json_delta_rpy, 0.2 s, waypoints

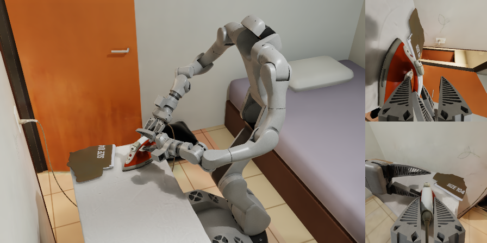R 535 -4 101, 71 44 -54, 53 -85 0, 43. L 571 33 125, 50 -83 -23, 22 -14 97, 94. Camera 892 1483 1237, -28 -78 -56, -94 34 0

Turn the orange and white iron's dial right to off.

{"right": {"position": {"x": -0.1, "y": 0.1, "z": 0.0}, "rotation": {"roll": 0.0, "pitch": 0.1, "yaw": 0.1}, "grip": 0.00}, "left": {"position": {"x": 14.5, "y": 3.5, "z": -3.0}, "rotation": {"roll": 0.7, "pitch": 0.1, "yaw": 0.1}, "grip": 0.80}}
